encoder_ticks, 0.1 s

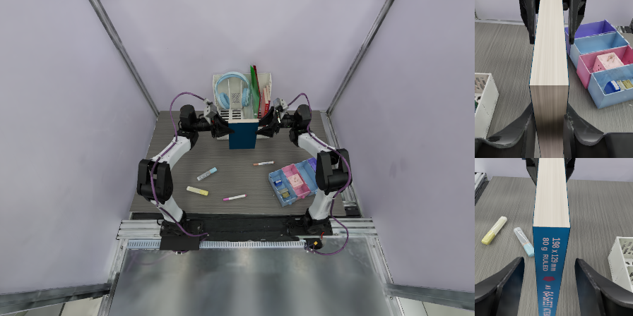R joints 10 105 73 48 -82 16, 385 -64 292, -5 100 4, 100 5 -1, 45. L joints -12 98 73 23 74 0, 380 54 296, 5 -100 0, -100 -5 4, 19. Camera -167 10 966, 50 2 -86, 0 -100 -3
2165,3241,2878,2589,1112,2225,45,1907,3167,2878,2314,2893,2052,19

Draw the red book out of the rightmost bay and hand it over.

2115,3200,2831,2571,1109,2209,45,1907,3164,2876,2315,2893,2050,0
